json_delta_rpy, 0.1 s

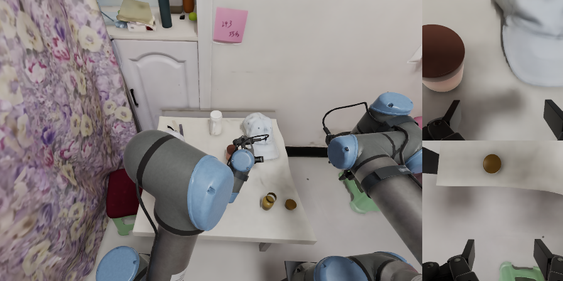R 332 -387 245, 1 0 -100, 98 20 1, 65. L 488 -103 55, 56 -19 -80, -1 -97 23, 87. Camera -95 45 896, 64 3 -77, 5 -100 0

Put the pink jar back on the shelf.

{"left": {"position": {"x": 0.2, "y": 6.3, "z": -2.1}, "rotation": {"roll": 2.7, "pitch": -0.8, "yaw": 5.0}}}
